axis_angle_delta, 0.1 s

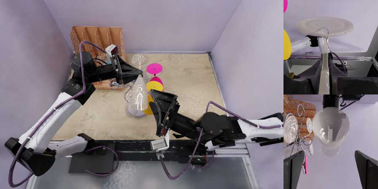R 96 -26 438, 45 89 -2, -1 3 100, 88. L 215 20 437, 27 -96 -1, 4 0 100, 11. Camera -112 11 856, 48 -1 -87, -1 -100 0

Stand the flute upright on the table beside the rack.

right position: 0.6 1.9 0.2; rotation: 0.41 0.65 0.64 1.6; gripper: 8.9
left position: 0.0 0.0 0.0; gripper: 0.0
